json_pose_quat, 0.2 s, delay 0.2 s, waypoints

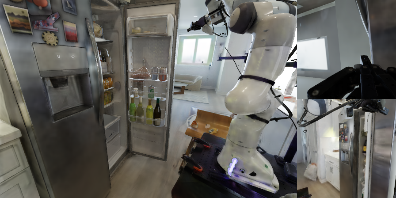R 492 -534 1520, 92 -27 -29, 31 94 10, 0. Camera 80 633 1254, 55 -78 -30, -81 -58 2
{"arm": {"position": [0.492, -0.534, 1.520], "rotation": [0.594, 0.157, 0.787, -0.054], "gripper": 0.000}}

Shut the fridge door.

{"arm": {"position": [0.557, -0.565, 1.526], "rotation": [0.665, 0.014, 0.746, -0.005]}}
